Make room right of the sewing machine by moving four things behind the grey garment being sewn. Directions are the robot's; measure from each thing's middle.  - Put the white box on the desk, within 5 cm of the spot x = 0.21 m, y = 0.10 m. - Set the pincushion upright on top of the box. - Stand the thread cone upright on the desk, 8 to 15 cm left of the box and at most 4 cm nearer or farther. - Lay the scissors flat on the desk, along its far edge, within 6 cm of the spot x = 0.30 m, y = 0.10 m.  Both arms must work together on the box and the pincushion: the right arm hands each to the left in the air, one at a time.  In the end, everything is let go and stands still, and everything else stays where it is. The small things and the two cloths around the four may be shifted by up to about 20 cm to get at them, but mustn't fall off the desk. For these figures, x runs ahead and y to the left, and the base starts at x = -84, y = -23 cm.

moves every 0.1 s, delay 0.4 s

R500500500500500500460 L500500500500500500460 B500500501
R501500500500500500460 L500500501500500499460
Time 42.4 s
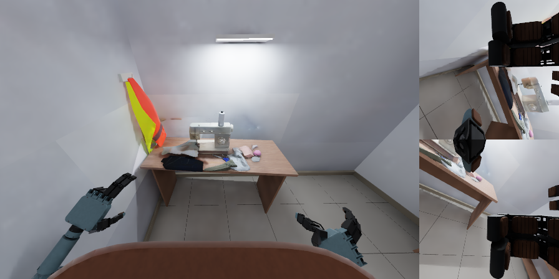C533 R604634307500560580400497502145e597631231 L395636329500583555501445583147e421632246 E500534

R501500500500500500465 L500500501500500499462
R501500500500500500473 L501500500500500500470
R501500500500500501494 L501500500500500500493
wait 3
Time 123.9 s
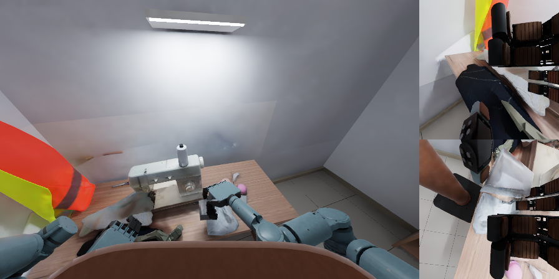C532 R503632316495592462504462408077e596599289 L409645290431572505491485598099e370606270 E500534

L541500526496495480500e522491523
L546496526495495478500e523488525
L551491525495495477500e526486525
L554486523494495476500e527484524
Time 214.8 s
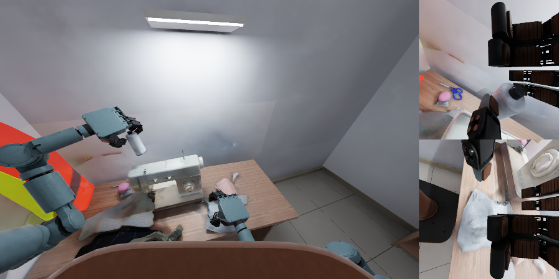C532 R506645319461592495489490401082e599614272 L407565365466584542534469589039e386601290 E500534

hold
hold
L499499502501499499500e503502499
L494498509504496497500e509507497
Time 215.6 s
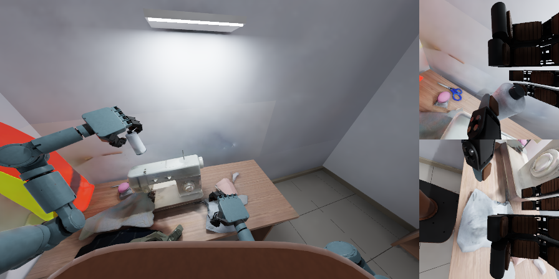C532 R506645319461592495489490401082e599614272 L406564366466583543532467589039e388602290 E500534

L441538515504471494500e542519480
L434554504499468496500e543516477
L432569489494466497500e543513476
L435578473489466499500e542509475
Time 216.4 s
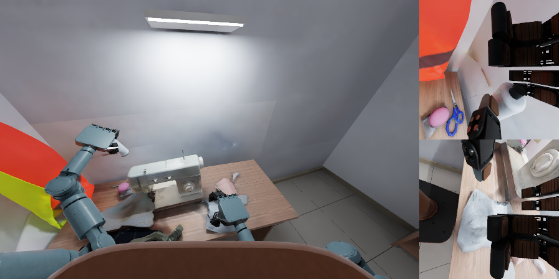C532 R506645319461592495489490401082e599614272 L364589375446582520462455581039e417614276 E500534

L490529474492491500500e512499493
L497511490496497500500e505499497
L500502498
hold
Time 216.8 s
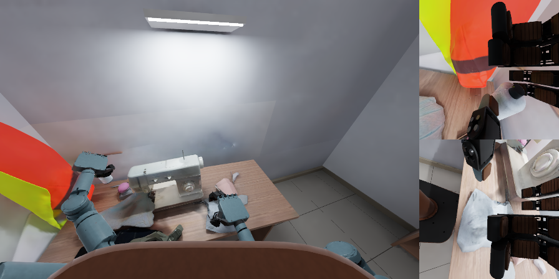C532 R506645319461592495489490401082e599614272 L345619356443580480435471570039e429615268 E500534

hold
hold
hold
hold
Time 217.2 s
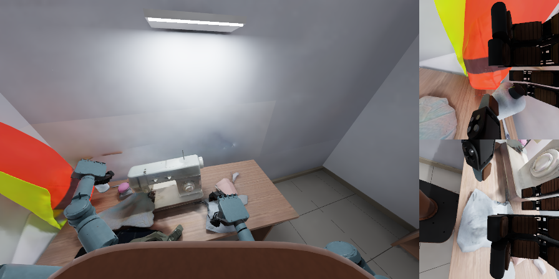C532 R506645319461592495489490401082e599614272 L343625351444578472431475568039e432615266 E500534

hold
hold
hold
hold
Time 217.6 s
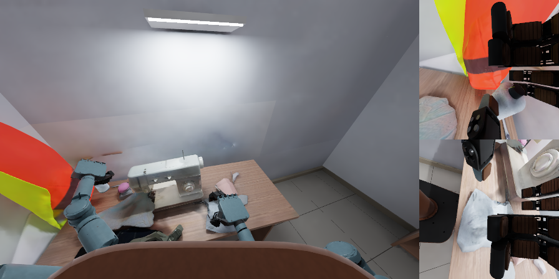C532 R506645319461592495489490401082e599614272 L343625351444578472431475568039e432615266 E500534

hold
hold
hold
hold
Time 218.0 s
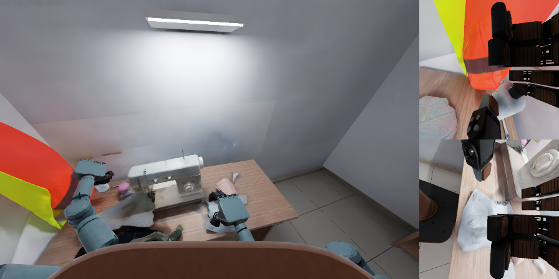C532 R506645319461592495489490401082e599614272 L343625351444578472431475568039e432615266 E500534

L499506501
L497512501
L497514501
L498513501e486512486
L498513501501500501500e484512484
L497513501
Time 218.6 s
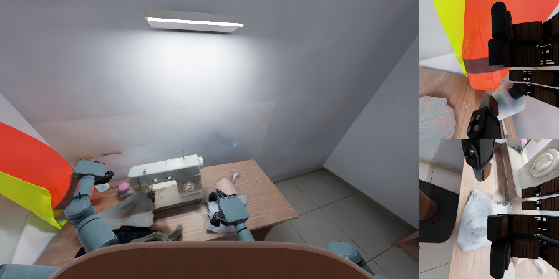C532 R506645319461592495489490401082e599614272 L343626352444578472431474567039e431616265 E500534

L499515502
L498512501
L499511500
L500511500
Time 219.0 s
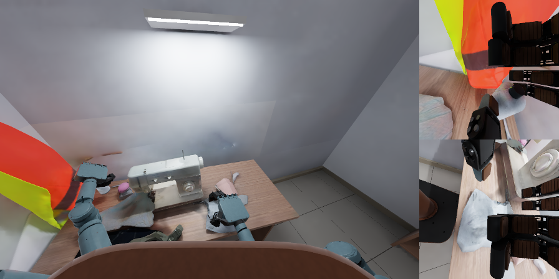C532 R506645319461592495489490401082e599614272 L342631352444578473431473567039e425620260 E500534

L500510501
L500509501
L500508500
L500507500
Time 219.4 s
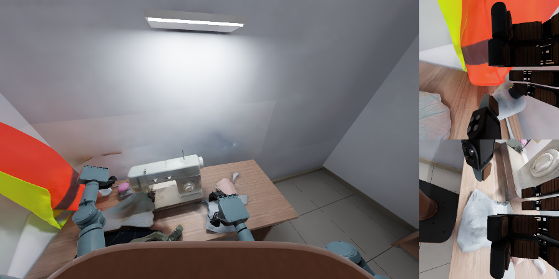C532 R506645319461592495489490401082e599614272 L341636352444578473431473567039e418624254 E500534

L500506500
L500506500
L500505500
L500505500
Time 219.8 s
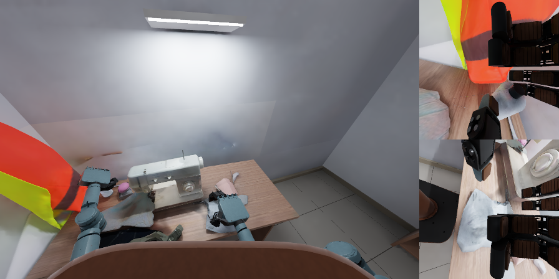C532 R506645319461592495489490401082e599614272 L341640353444578473431473567039e408626249 E500534

L500504500
L500504500
L500503500
L499502500
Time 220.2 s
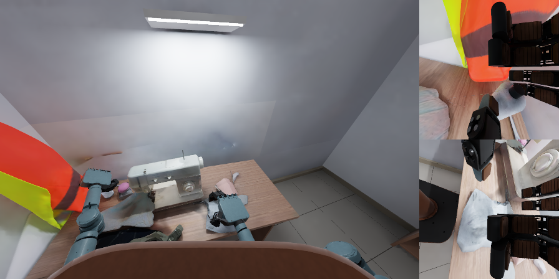C532 R506645319461592495489490401082e599614272 L341642353444578473431473567039e402627246 E500534

L500503500
L500503500
L500502500
L500502500
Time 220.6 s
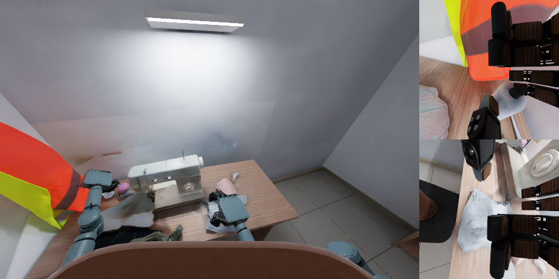C532 R506645319461592495489490401082e599614272 L341644353444578473431473567039e399627245 E500534

L500503500
hold
L500501500
L500502500
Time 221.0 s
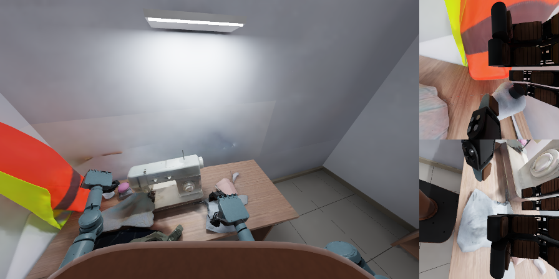C532 R506645319461592495489490401082e599614272 L341645353444578473431473567039e397626244 E500534

L500503500
L500502500
L500502500
L500503500
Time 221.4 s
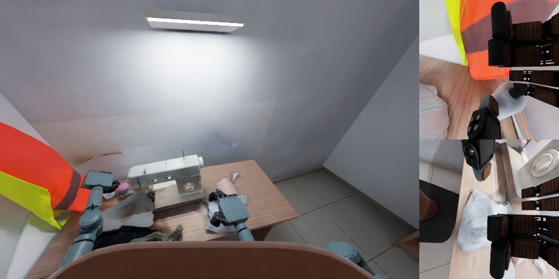C532 R506645319461592495489490401082e599614272 L341646353444578473431473567039e396626244 E500534

L500502499
hold
hold
hold
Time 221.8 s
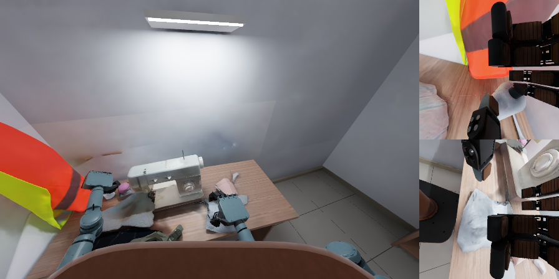C532 R506645319461592495489490401082e599614272 L341646353444578473431473567039e395626244 E500534

hold
L500500500500500500535
L500499501500500500535
L500499501500500500516
hold
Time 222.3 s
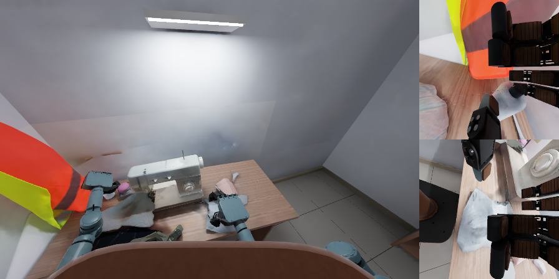C532 R506645319461592495489490401082e599614272 L341647353443578473431473567038e394626243 E500534

L499493500
L499487501
L501486500
L501486500
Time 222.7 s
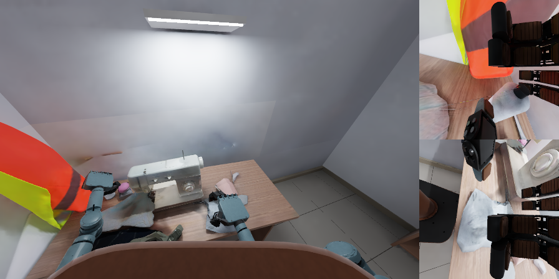C532 R506645319461592495489490401082e599614272 L341647352443578473431473567069e395626244 E500534

L501490500
L501489500
L501487500
L501486500
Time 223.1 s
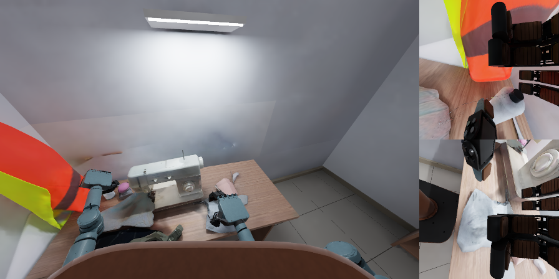C532 R506645319461592495489490401082e599614272 L341643352443577472431473568069e403626246 E500534

L501490500
L503491497
L505489495
L506488495
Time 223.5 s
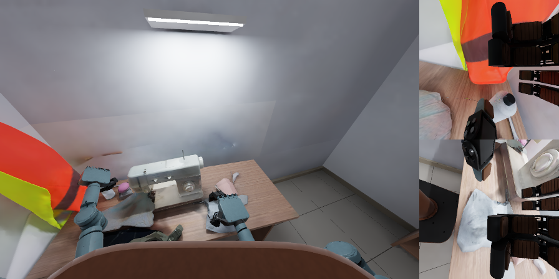C532 R506645319461592495489490401082e599614272 L342638352443578473431474568070e416624253 E500534

L506489495
L504493497
L505493496
L507491494
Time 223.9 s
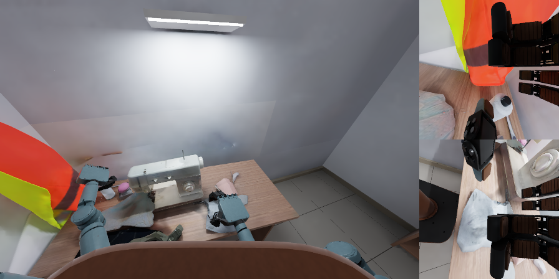C532 R506645319461592495489490401082e599614272 L343633351443578473431474568070e426621258 E500534

L508491493
L508491493
L507492494
L507492494
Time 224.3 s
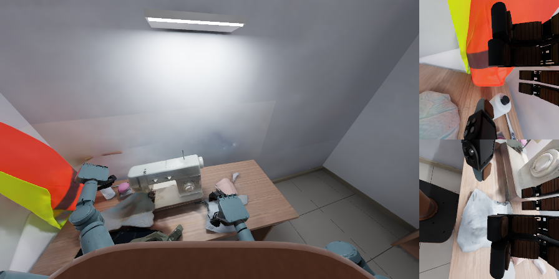C532 R506645319461592495489490401082e599614272 L345630349443578473431474568070e431618260 E500534

L508491494e505500494
L508491493e504501492
L507491492
L507493494
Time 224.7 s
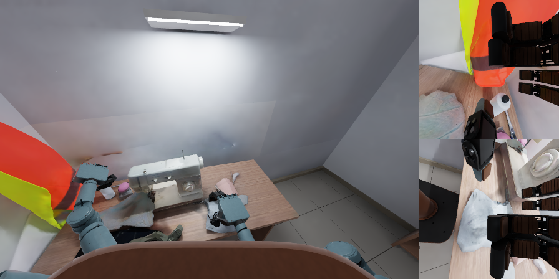C532 R506645319461592495489490401082e599614272 L349626347443578473431473567070e436616260 E500534

L504497497
hold
hold
hold
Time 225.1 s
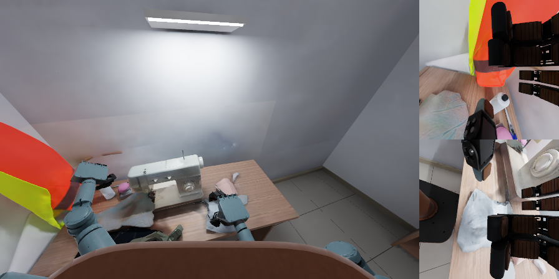C532 R506645319461592495489490401082e599614272 L352622344443578473431473567070e439615258 E500534

hold
hold
hold
hold
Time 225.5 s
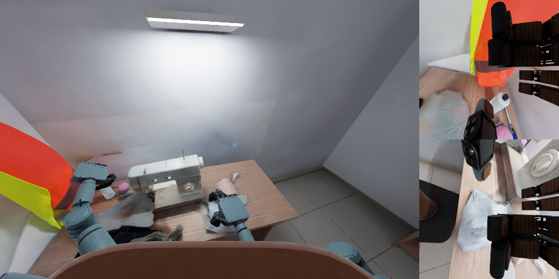C532 R506645319461592495489490401082e599614272 L353621344444578473431473567070e440614258 E500534

hold
hold
hold
hold
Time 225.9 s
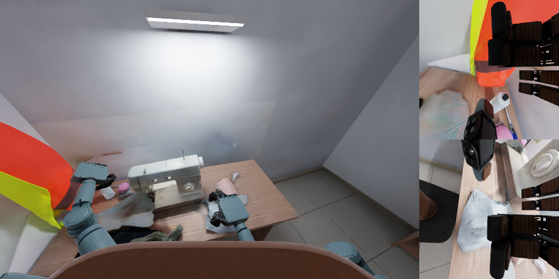C532 R506645319461592495489490401082e599614272 L353621344444578473431473567070e440614258 E500534

hold
hold
hold
hold
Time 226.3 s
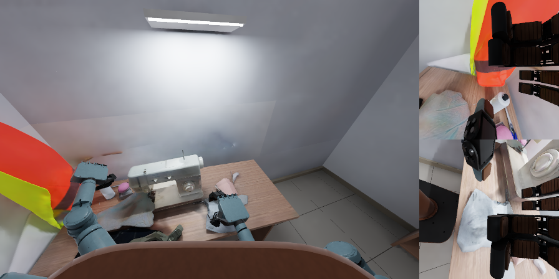C532 R506645319461592495489490401082e599614272 L353621344444578473431473567070e440614258 E500534

done
